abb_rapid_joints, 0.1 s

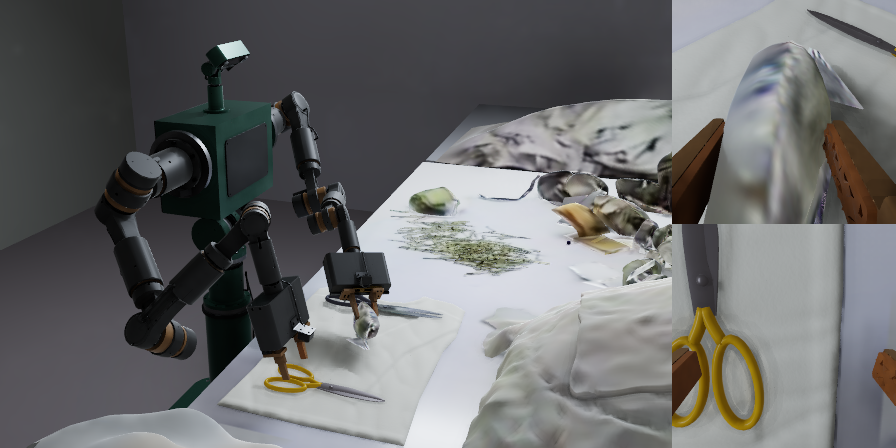R joints 143 -56 69 98 46 -120 -153, 458 -569 97, 26 -1 -97, -3 -100 0, 72. L joints -125 -130 157 -48 1 42 -31, 511 -289 77, 45 -71 -54, -81 -58 10, 36. Camera 947 -1675 815, -32 88 -34, 94 34 0
T_ROB_R: MoveAbsJ [143.1,-55.8,69.0,97.9,46.3,-120.4,-153.4], vmax, fine, tool0;
T_ROB_R: g_MoveTo 71.8;
T_ROB_L: MoveAbsJ [-125.1,-130.3,157.4,-47.7,1.1,41.8,-31.3], vmax, fine, tool0;
T_ROB_L: g_MoveTo 36.0;

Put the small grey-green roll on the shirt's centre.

T_ROB_R: MoveAbsJ [143.3,-56.1,68.9,97.5,46.6,-120.6,-153.4], vmax, fine, tool0;
T_ROB_R: g_MoveTo 72.0;
T_ROB_L: MoveAbsJ [-123.8,-132.6,159.3,-45.6,2.6,40.0,-32.7], vmax, fine, tool0;
T_ROB_L: g_MoveTo 0.0;
